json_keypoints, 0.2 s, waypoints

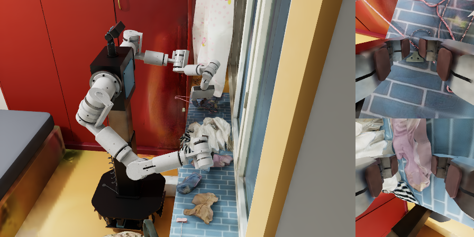R 571 -262 56, 11 60 -80, -11 -79 -61, 79. L 492 406 22, -11 56 -82, 98 20 0, 29. Camera 532 -1624 1276, -8 82 -56, 100 10 0
{"right": {"points": [558.2, -333.2, 151.5, 576.6, -222.9, 85.9, 565.6, -300.6, 26.2]}, "left": {"points": [506.1, 338.8, 120.1, 516.4, 411.2, 21.8, 468.2, 401.6, 22.0]}}

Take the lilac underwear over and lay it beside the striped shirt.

{"right": {"points": [562.1, -323.2, 176.0, 577.6, -224.6, 93.3, 566.1, -310.0, 47.1]}, "left": {"points": [506.9, 338.0, 120.1, 518.8, 410.3, 21.7, 468.2, 400.6, 21.9]}}
